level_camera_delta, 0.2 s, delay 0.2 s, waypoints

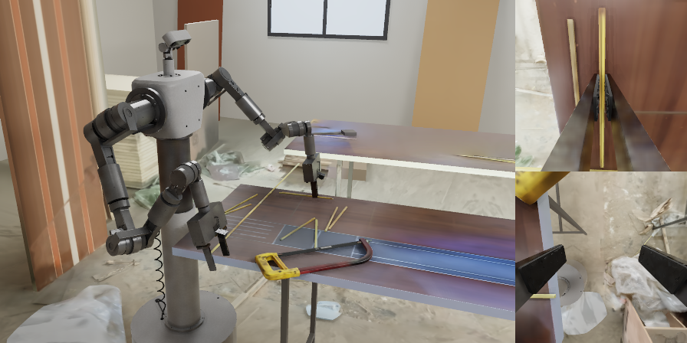R -127 808 1366, 25 96 -11, -35 -1 -94, 94. L 261 836 1985, 14 99 -5, -32 0 -95, 6. Camera 867, 0 34 94, 100 0 0

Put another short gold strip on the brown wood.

R500500499500500500500 L504515510500501500494
